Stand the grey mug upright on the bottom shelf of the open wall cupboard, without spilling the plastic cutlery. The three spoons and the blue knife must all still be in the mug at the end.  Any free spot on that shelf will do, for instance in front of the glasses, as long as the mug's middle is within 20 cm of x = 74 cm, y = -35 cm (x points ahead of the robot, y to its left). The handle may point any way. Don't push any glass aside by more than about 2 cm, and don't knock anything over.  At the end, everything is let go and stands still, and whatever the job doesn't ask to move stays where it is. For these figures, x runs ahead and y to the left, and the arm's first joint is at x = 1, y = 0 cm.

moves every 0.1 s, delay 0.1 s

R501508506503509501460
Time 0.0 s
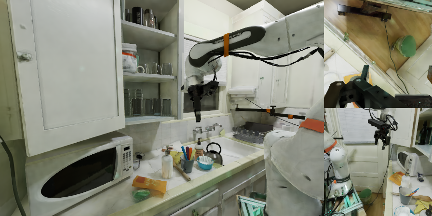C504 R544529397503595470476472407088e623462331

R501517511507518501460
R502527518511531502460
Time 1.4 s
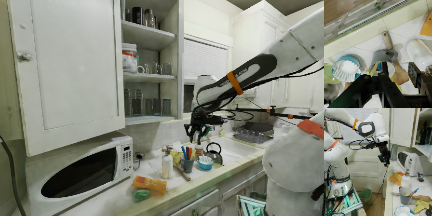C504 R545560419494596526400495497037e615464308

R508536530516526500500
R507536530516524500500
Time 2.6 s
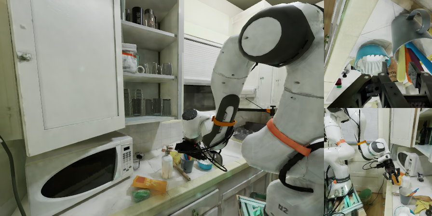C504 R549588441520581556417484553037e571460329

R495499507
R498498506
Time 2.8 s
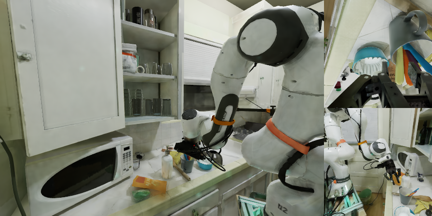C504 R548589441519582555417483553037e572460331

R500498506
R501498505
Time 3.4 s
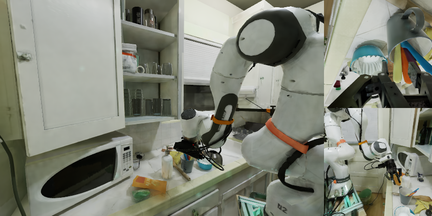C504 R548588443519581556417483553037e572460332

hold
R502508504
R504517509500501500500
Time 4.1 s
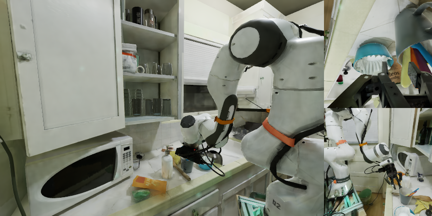C504 R553595447525577559417486554037e577460346

R493537519495501509500
R493535510494501507500
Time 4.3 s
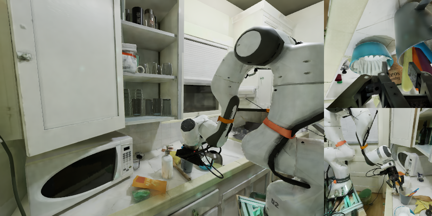C504 R554598452525576560418484555037e588461359

R493527501494500505500
R493519495495499502500
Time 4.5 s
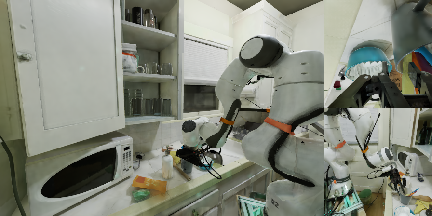C504 R554602455522578558419482556037e597464369

R494512493497499501500
R496508492
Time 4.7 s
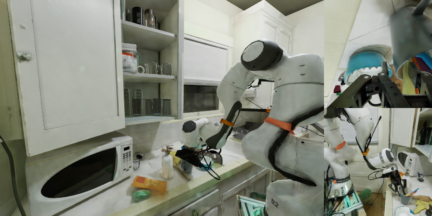C504 R553605455521580556420481557037e601466372

R497506492498498499463
R498506492498499498463
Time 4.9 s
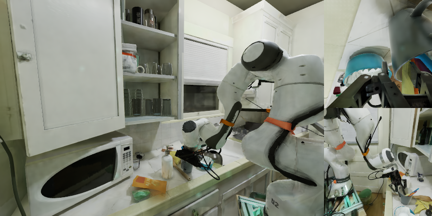C504 R552605455520580556420480557035e602466373

R499505492498499498466
R501504494498499499475
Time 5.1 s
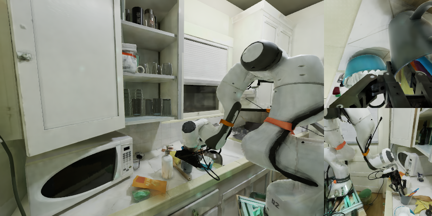C504 R552605455520580556419481556020e601466373

R502503495499500499484
R502502496499500499492
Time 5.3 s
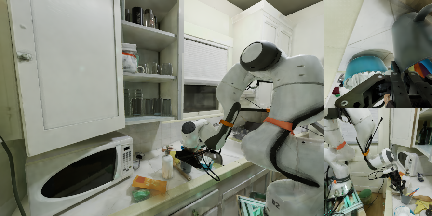C504 R552606454520580556419481556008e601466374

R502502496499500499492
R502502496499500499492
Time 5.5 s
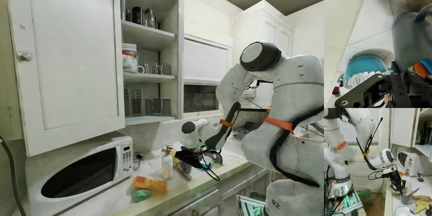C504 R552606454520580556419482556008e601466374

R502502496
R502502496
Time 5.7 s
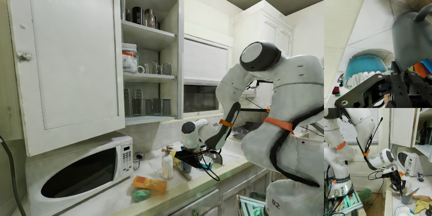C504 R551606454521580556419482556008e601466374

R502502496
R502502496
R502502496
R502502496
R502502496
R502502496
R502502496
R502502496
R502502496
R502502496
R502494496
R502486495
R503469494
R503454494
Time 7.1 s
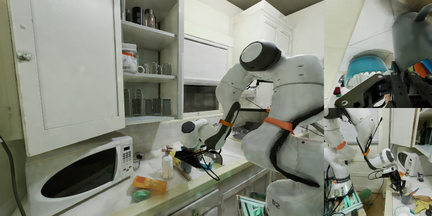C504 R551605454521581555420482557008e600465372

R506454498
R513441497505496496492
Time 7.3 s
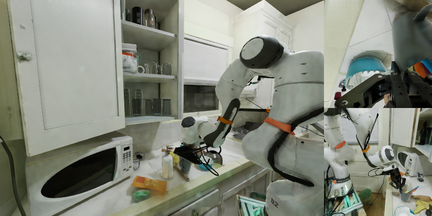C504 R549601452517584551420481558008e595463365

R517430494506493494492
R517415490507490495492e451498372
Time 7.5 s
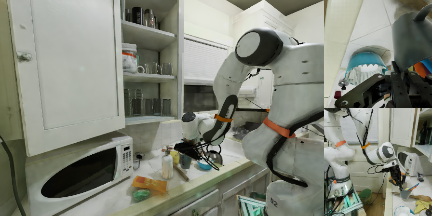C504 R550596451518585549420483557008e585460355

R514397490509487497492e489502368
R509386486510486500492e523506369
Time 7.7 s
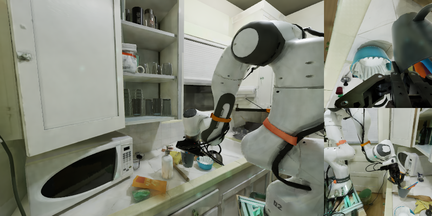C504 R553590450519585549418487555008e578459343

R506383479508484502492e548512374
R500386472506484502492e562518387
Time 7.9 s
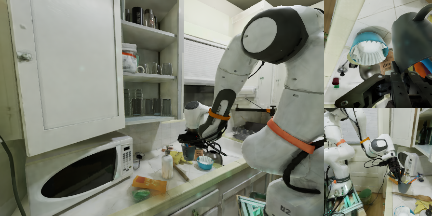C504 R554577450517583553415486551008e579459329

R495393468504485501492e566523402
R484405469503486501492
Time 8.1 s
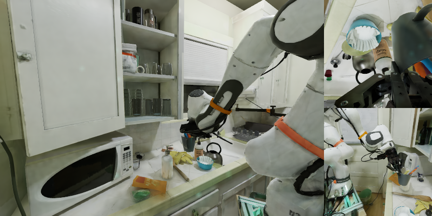C504 R553561448512582556412483544008e586460316

R476417473502487500492
R466428481501488499492
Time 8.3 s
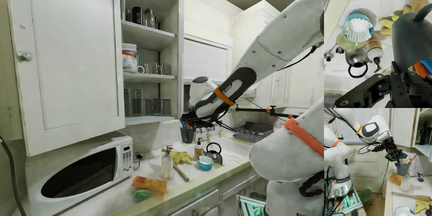C504 R550547443507581558409481537008e596463305

R458434489500488499492
R449441494499488499492
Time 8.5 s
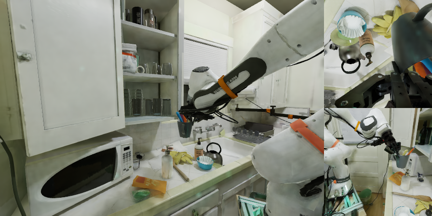C504 R544537439503580559407481531008e601465301

R443447497499489499492
R436453497498489498492
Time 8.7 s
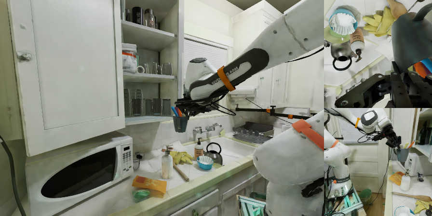C504 R537528437499580560405480525008e603465300

R430459498498489498492
R426466498498490498492
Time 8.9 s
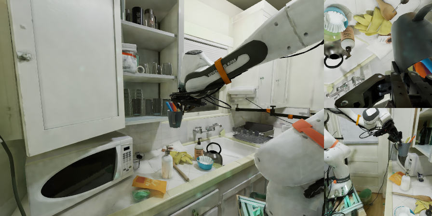C504 R528521436496580560404480520008e603465302

R425470499497491498492
R433476501497494498492
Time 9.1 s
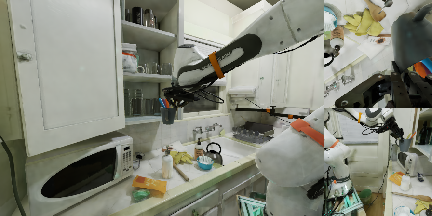C504 R517516434493580560403480515008e602463306

R441481502497497499492
R456486504
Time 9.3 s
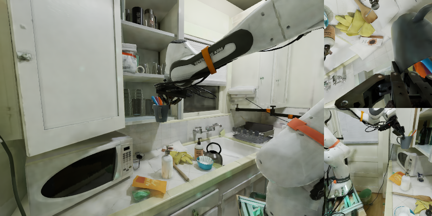C504 R508512432491580560402481511008e599461309

R468490505
R481493507
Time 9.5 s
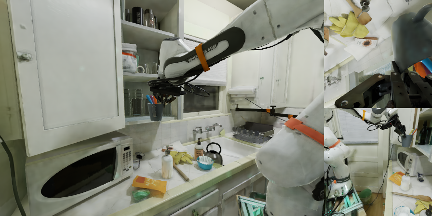C504 R501511431490580559402481510008e596460313

R490495507
R496495507
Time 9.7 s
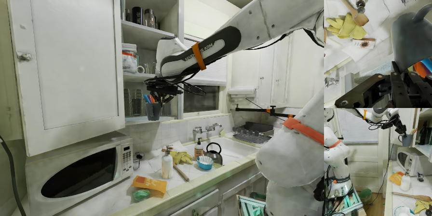C504 R498510431490581558402480510008e595460314

R498496507
R499496507
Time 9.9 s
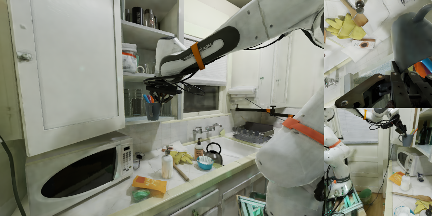C504 R498510431490581558402480510008e595459315

R499496507
R499496507
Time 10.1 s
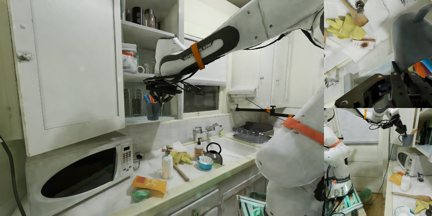C504 R498510432490581558402481510008e595459315

R500497506
R500499504
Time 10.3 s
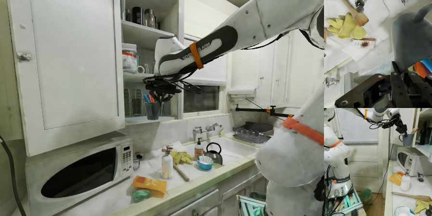C504 R497510432491581558402481511008e594459316

hold
hold
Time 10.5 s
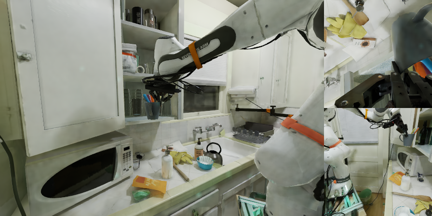C504 R497509433491581558402481511008e593459316

hold
hold
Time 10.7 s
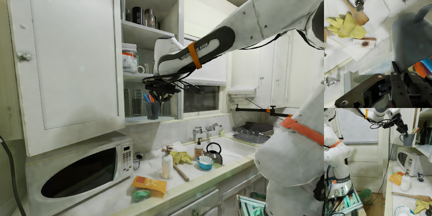C504 R497509433491581558402481511008e593459316

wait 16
R496501508
R492501517
R483501532
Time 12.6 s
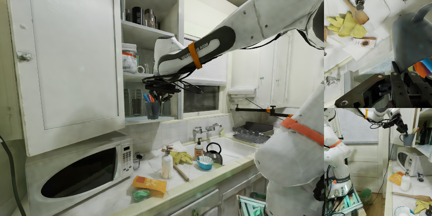C504 R497509433492581558402482511008e593459316

R473501547
R462501562
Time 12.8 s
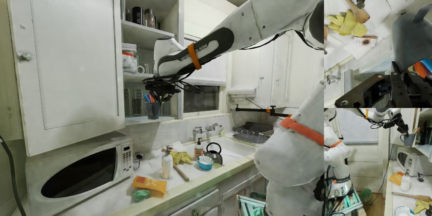C504 R497509436493581559402483512008e592459319

R454502572
R451504575
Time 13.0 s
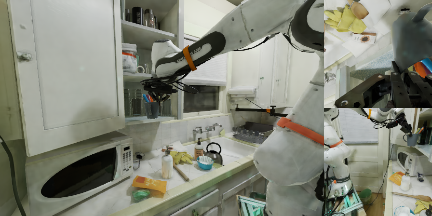C504 R494509443494580559402483512008e588458325

R451505574498499502492
R457509562498499503492
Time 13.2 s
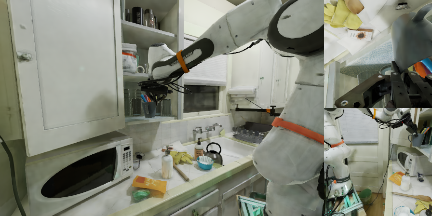C504 R489510452494580559402484512008e584457335

R463513550498499502492
R473513534
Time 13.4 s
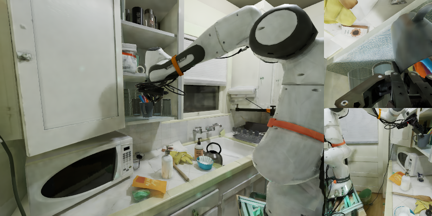C504 R484511461493580559402483512008e580458344

R480511521
R485508513
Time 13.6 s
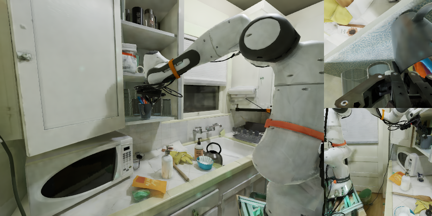C504 R481513465493581559402483512008e578459349

R489507508
R491507506
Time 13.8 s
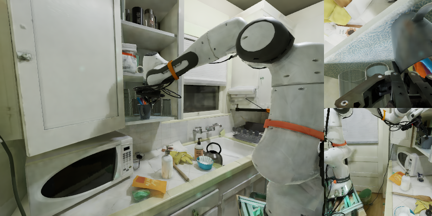C504 R480514466493581559402483512008e577460351

R492508506
R492507506
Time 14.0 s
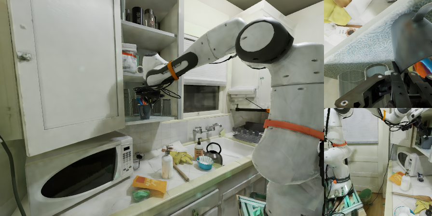C504 R480515467493581559402483512008e577460352

R492506506
R492506506
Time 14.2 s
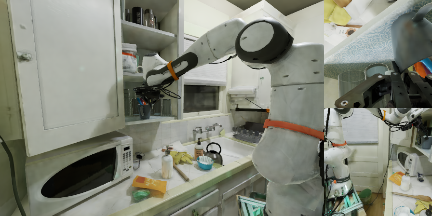C504 R480515467493581559402483512008e577460352

R492506506
R492506506
R492506506
R493506505
R494506504
